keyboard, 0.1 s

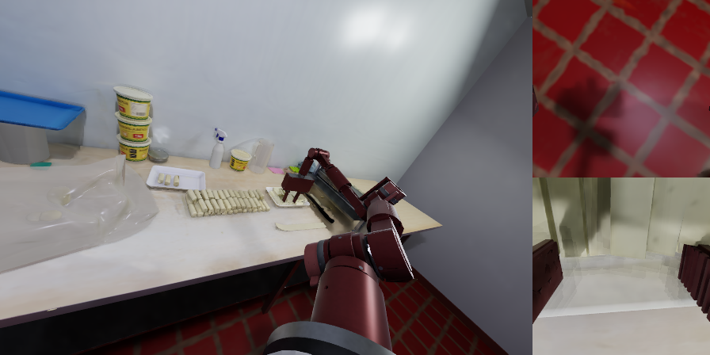R 320 513 846, 0 100 0, 95 0 33, 62. L -442 947 -296, -45 87 21, 44 1 90, 92. Base. Head -64 40. Camera 555, 16 44 88, 94 -33 0

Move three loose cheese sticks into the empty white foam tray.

R> d1 r1 s1 L> x1
